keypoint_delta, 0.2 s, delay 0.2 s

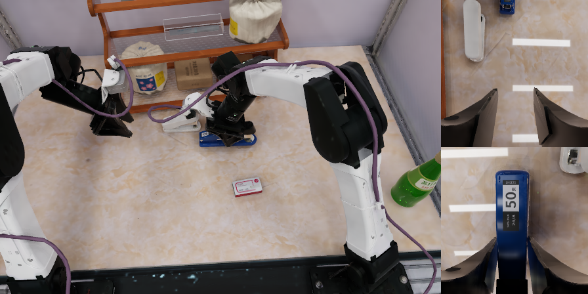R 13 711 510, -42 91 -1, -2 0 100, 36. L -220 621 483, 83 55 3, 8 -6 -100, 44. Camera 745, 0 83 56, 100 0 0

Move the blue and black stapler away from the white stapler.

R495515499492495525492497454 L504494508497507508499502499
